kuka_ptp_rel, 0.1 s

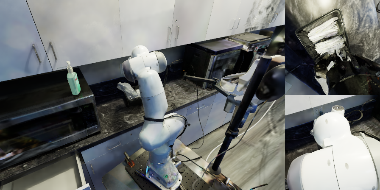R joints -3 26 -33 -110 22 136 -95, 549 -351 318, 11 -3 -99, -72 69 -10, 35. Camera -302 401 1071, 61 -55 -57, -66 -75 1

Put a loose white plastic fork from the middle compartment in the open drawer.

PTP_REL {A1 -0.82, A2 2.19, A3 0.28, A4 2.51, A5 -0.15, A6 -2.15, A7 -0.06}
GRIP(26.5)
